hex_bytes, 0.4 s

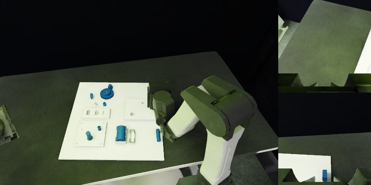R 78 652 538, -5 20 98, 100 -1 6, 41. L -391 545 283, -32 76 57, 87 0 49, 29. Camera 703, 0 76 65, 100 0 0

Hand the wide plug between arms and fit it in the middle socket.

7A37FE87C7EE8038079D1800800800800800800978
